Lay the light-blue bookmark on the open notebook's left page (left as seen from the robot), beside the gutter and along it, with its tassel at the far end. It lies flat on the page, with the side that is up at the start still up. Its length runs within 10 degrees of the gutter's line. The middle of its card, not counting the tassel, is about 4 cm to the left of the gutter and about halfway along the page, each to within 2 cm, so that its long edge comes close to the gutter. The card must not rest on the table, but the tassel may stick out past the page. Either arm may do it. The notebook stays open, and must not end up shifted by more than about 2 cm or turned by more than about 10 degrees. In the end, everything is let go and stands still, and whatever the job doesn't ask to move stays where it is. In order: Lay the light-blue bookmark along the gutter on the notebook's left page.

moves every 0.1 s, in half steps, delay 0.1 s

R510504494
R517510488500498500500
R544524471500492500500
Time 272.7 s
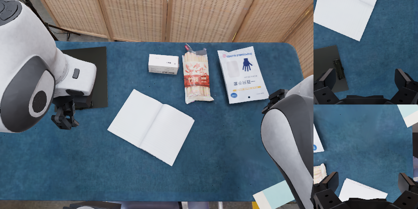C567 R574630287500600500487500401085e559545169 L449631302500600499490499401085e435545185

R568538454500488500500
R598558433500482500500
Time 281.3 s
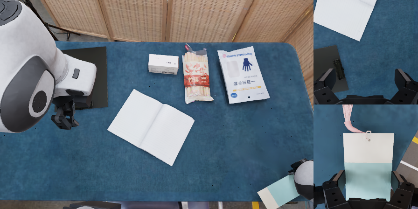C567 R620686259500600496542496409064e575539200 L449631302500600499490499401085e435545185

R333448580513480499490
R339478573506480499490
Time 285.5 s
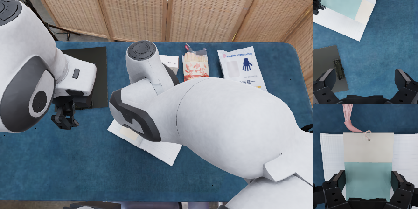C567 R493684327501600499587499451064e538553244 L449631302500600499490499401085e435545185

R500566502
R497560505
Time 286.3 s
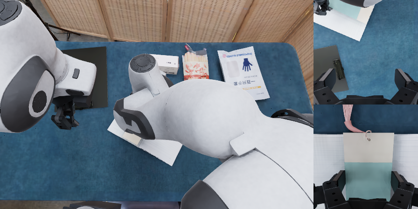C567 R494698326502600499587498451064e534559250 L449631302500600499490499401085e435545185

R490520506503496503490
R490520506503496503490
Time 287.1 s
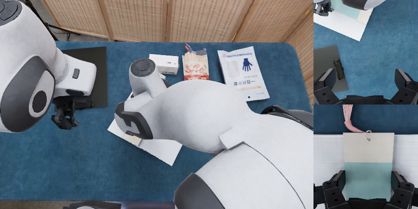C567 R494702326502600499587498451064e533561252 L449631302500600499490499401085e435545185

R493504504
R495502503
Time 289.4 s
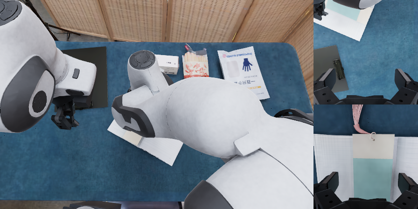C567 R491689328499600500588501453085e537555247 L449631302500600499490499401085e435545185

R513388487
R515434487
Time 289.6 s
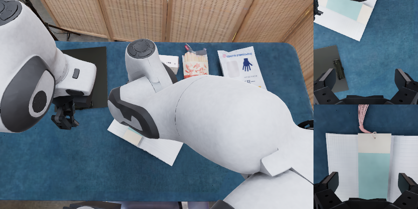C567 R491679328498600500588502453085e539552243 L449631302500600499490499401085e435545185

R517470488
R519494488499500494500
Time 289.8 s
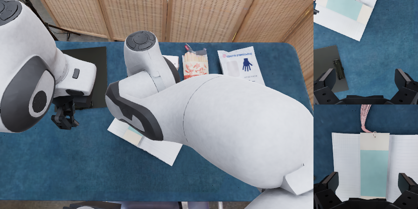C567 R491675328498600501588502453085e541550241 L449631302500600499490499401085e435545185

R519502488499502494500
R519502490499502494500
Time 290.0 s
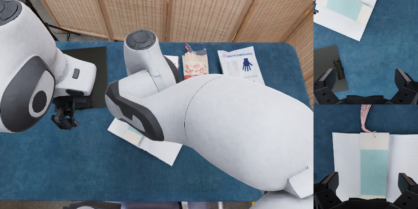C567 R491675328498600500588502453085e541550240 L449631302500600499490499401085e435545185

R516502492499502494500
R514498495
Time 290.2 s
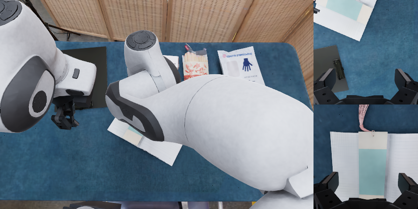C567 R492675327499600499588501453085e541550240 L449631302500600499490499401085e435545185

R509496498
R504494499
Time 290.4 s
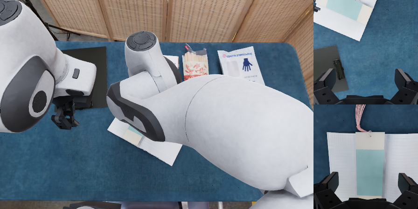C567 R493676327500600499588500452085e541550240 L449631302500600499490499401085e435545185

R500494498
R501494496
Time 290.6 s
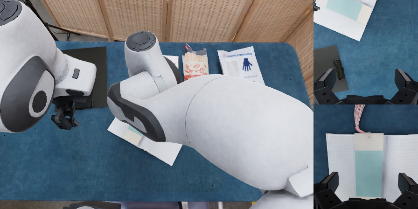C567 R493676327500600500588499452085e541550240 L449631302500600499490499401085e435545185

R499494496
R499496496
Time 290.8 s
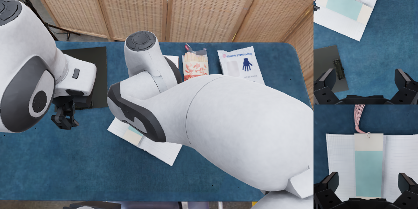C567 R493675327501600500588499452085e541550240 L449631302500600499490499401085e435545185

hold
hold
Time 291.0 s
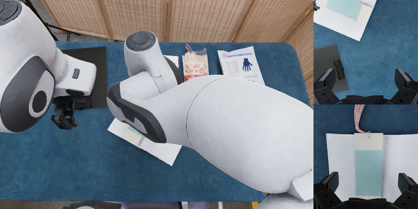C567 R493675327501600500588499452085e541549240 L449631302500600499490499401085e435545185

hold
hold
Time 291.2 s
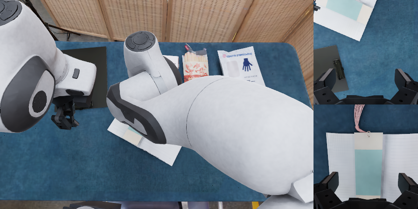C567 R493675327501600500588499452085e541549239 L449631302500600499490499401085e435545185

hold
hold
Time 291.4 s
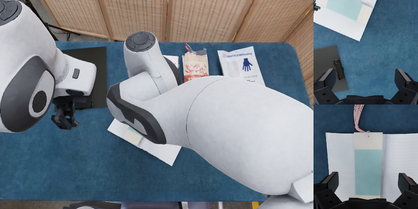C567 R493675327501600500588499452085e541549239 L449631302500600499490499401085e435545185

hold
hold
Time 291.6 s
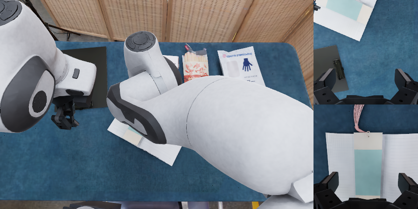C567 R493675327501600500588499452085e541549239 L449631302500600499490499401085e435545185

hold
hold
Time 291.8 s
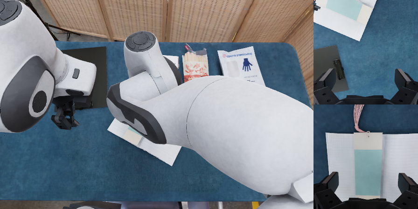C567 R493675327501600500588499452085e541549239 L449631302500600499490499401085e435545185

hold
hold
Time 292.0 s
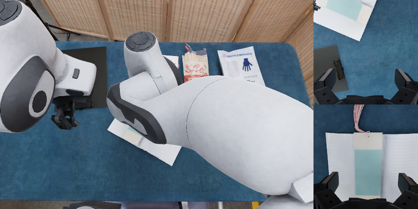C567 R493675327501600500588499452085e541549239 L449631302500600499490499401085e435545185

hold
hold
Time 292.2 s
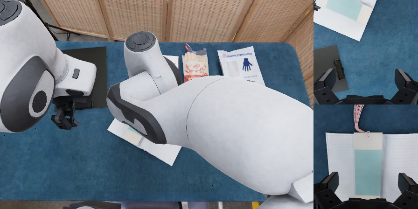C567 R493675327501600500588499452085e541549239 L449631302500600499490499401085e435545185

hold
hold
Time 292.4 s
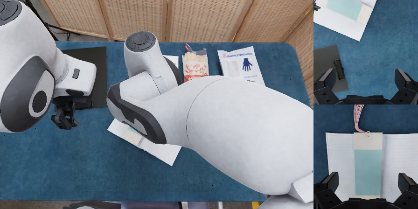C567 R493675327501600500588499452085e541549239 L449631302500600499490499401085e435545185

done
